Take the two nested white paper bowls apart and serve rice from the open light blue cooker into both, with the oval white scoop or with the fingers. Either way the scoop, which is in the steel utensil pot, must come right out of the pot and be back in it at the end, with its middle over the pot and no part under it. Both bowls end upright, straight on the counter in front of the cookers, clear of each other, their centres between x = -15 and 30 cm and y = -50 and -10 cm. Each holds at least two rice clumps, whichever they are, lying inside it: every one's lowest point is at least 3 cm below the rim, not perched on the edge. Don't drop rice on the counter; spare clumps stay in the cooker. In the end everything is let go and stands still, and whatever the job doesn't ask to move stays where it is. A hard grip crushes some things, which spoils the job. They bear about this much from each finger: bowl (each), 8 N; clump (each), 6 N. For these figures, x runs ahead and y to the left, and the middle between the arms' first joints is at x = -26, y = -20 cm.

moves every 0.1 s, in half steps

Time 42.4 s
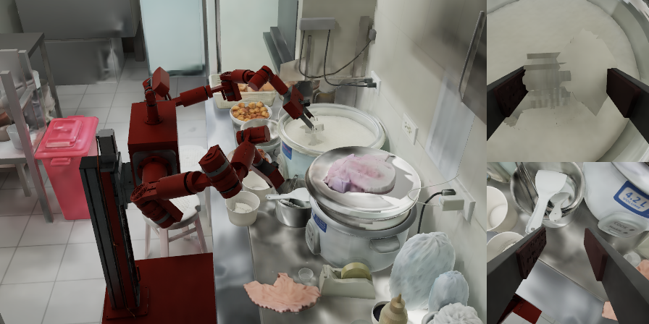C534 R530767595540587529558500419042e489694507 L575753686567573488484498401066e482724741

L463484459498510500500e497486506
L427474427498518502500e493472507
L396474409500526502500e489462509
L369482409503530505500e486456512
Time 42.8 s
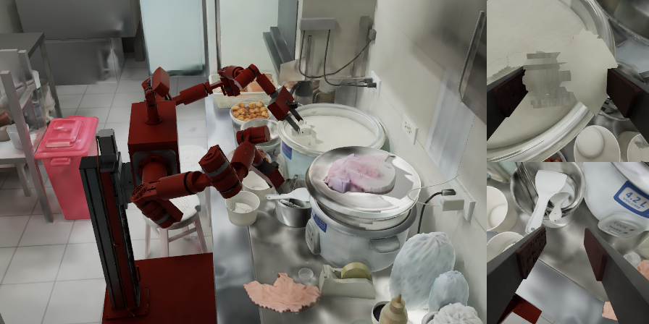C534 R530767595540587529558500419042e489694507 L557748670563574477469497405066e480718743

L353494423507532505500e484454514
L354508445511528506500e482456514
L367520467513524506500e482460510
L397522488512518504500e486470510
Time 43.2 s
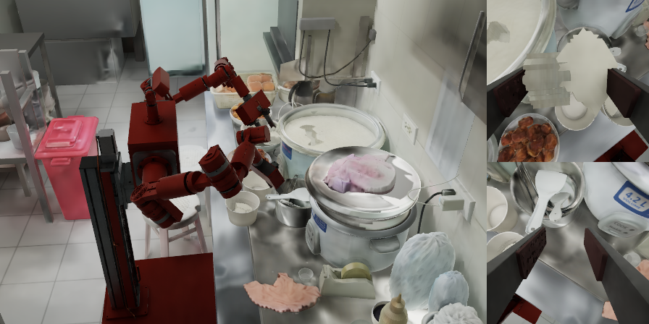C534 R530767595540587529558500419042e489694507 L527750659555578471451502413066e477709745

L440516498508510501500e491482505
L478506501e496492499
hold
hold
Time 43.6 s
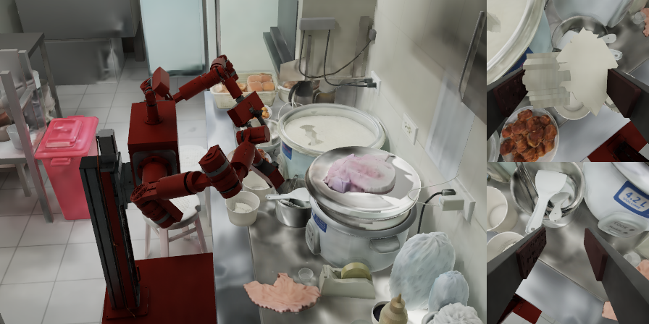C534 R530767595540587529558500419042e489694507 L521752659554579471448504415066e477708745

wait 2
L505528497501498506500e505508493
L513600492504492517500e517532480
L513680492508486527500e529562468
L499736496511486534500e532582456
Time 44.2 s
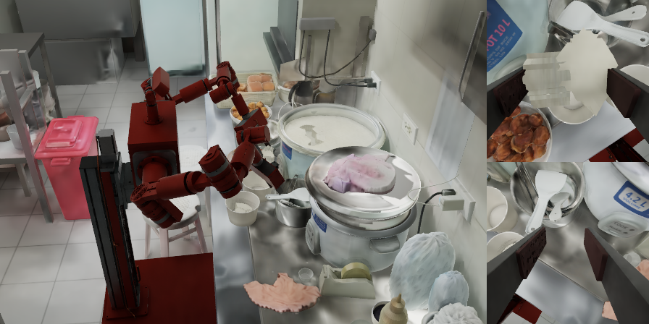C534 R530767595540587529558500419042e489694507 L524779659544588479455501411066e480716741

L477744503513488534500e528588457
L465704507512490528500e520578460
L469632506507494519500e510552473
L486552502503498506500e503520490
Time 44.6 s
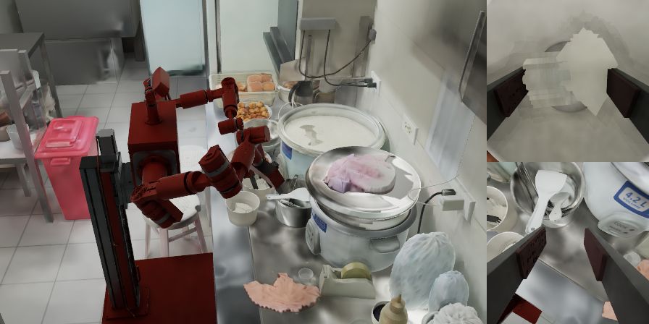C534 R530767595540587529558500419042e489694507 L518816660528595488461500408066e484730734

L498510500
hold
hold
hold
